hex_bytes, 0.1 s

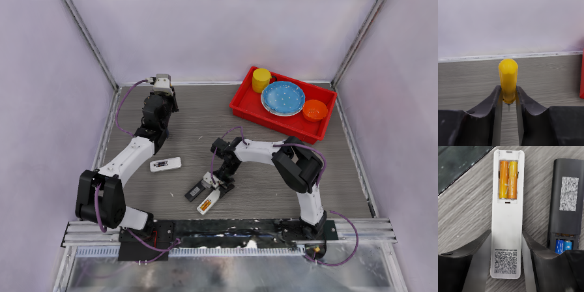R -24 932 312, -49 65 -58, -76 1 65, 35. L -195 688 623, 6 8 100, 100 1 -6, 15. Camera 953, -2 87 49, 100 2 0

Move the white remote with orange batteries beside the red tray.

8208037E3800800800C46800800800800800800FFF
